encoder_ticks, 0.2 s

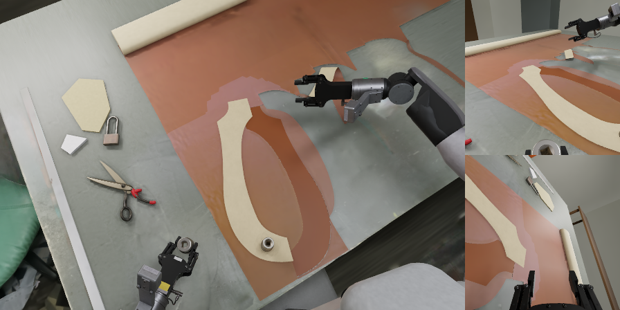R joints 64 51 -63 -65 18 -36 39, 608 -162 173, 48 84 -27, 55 -4 83, 46. L joints 57 43 -40 -124 -44 9 -45, 327 275 84, 69 -64 -34, -67 -74 4, 40. Camera 154 210 959, 39 -14 -91, -34 -94 0
2772,2628,1334,1308,2253,1633,2496,46,2695,2532,1591,638,1544,2152,1536,40

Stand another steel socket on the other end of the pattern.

2772,2628,1334,1308,2253,1633,2496,46,2636,2571,1656,646,1535,2161,1575,20
